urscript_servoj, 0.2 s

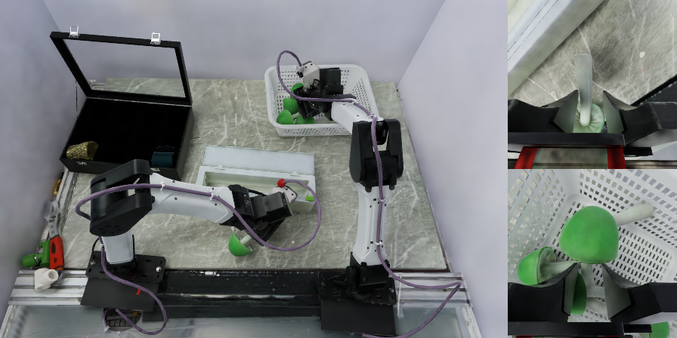R joints 12 131 97 -9 -13 -20, 568 -160 64, 66 37 -65, 56 -82 10, 41. L joints -73 103 63 -29 -14 -31, 128 -38 41, 32 -27 -91, -63 -78 1, 41. Camera -191 -28 939, 50 2 -87, 8 -100 2
servoj([0.2060, 2.2791, 1.6964, -0.1589, -0.2291, -0.3477]) # right
rq_move(137) # right
servoj([-1.2695, 1.7993, 1.1006, -0.5059, -0.2360, -0.5497]) # left
rq_move(135) # left

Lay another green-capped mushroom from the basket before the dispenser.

servoj([0.2093, 2.2876, 1.7235, -0.1755, -0.2303, -0.3529]) # right
rq_move(134) # right
servoj([-1.2675, 1.8202, 1.0907, -0.4967, -0.2396, -0.5550]) # left
